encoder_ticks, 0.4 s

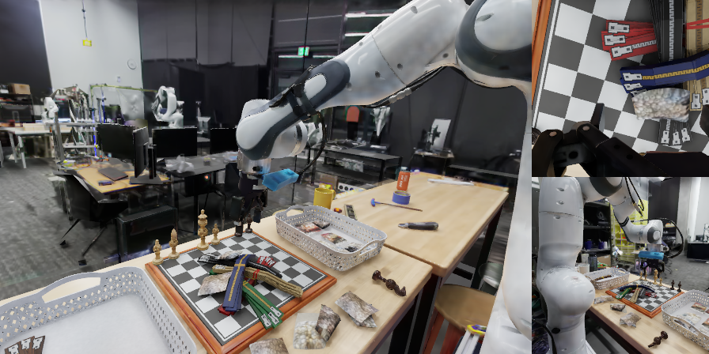R joints 0 6 6 -120 2 127 -13, 563 70 127, 0 3 -100, -31 95 3, 83. Camera 58 498 443, 70 -67 -24, -68 -73 6
2053,2114,2118,684,2073,3498,1905,83

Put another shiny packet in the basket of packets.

2089,2180,2133,771,2037,3473,1970,84
